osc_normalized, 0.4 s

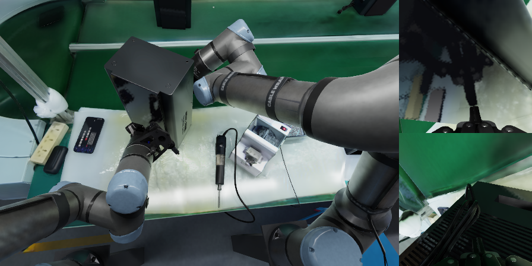R 555 23 162, -11 75 -66, -55 -60 -59, 1. L 406 107 149, 79 -2 -61, -51 -58 -64, 0. Camera 77 0 753, 44 -10 -89, -11 -99 5

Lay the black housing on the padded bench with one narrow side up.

[-0.002, -0.002, -0.004, 0.000, 0.000, 0.000, 0.99, -0.002, 0.000, 0.000, 0.000, 0.000, 0.000, 1.00]
